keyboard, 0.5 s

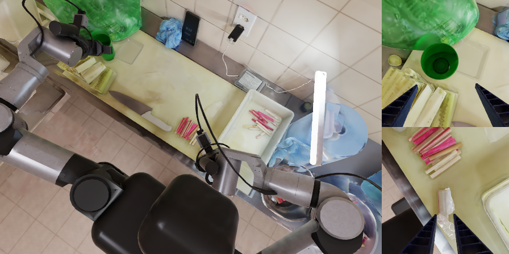R 68 889 107, -16 94 30, 89 1 45, 31. L -379 799 535, 5 82 57, 100 0 -9, 102. Camera 962, 0 97 25, 100 0 0

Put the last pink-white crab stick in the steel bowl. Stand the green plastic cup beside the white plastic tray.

R> a4 w3 L> a7 w8
